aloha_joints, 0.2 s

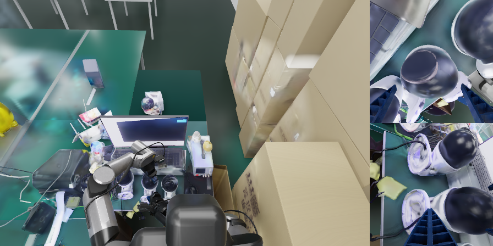R joints -36 -11 70 -91 11 48 -90, 345 186 106, 56 57 -60, 78 -13 61, 0. L joints -88 46 -91 -68 -80 -68 -83, 453 187 160, 0 0 -100, -73 -69 0, 97. Camera -54 15 1294, 63 -4 -77, -3 -100 3
[-1.534, 0.808, -1.597, -1.188, -1.404, -1.180, -1.448, 0.96, -0.627, -0.200, 1.228, -1.586, 0.185, 0.839, -1.573, 0.00]

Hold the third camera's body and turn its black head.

[-1.525, 0.798, -1.599, -1.176, -1.406, -1.174, -1.443, 0.97, -0.626, -0.199, 1.228, -1.576, 0.191, 0.829, -1.570, 0.00]
